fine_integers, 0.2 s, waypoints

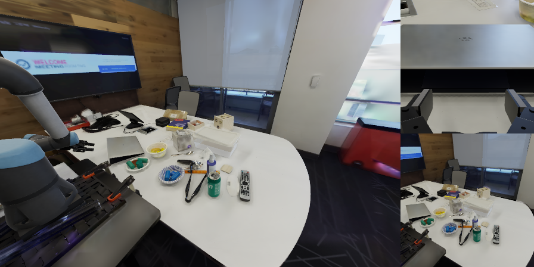R 306 500 97, 79 -38 -49, -44 -90 0, 70. Camera 18 -578 592, 76 46 -46, 51 -86 -3
30636,49977,9673,24632,-5693,14484,6955

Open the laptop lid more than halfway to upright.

31979,49319,7981,24632,-5717,14495,2815
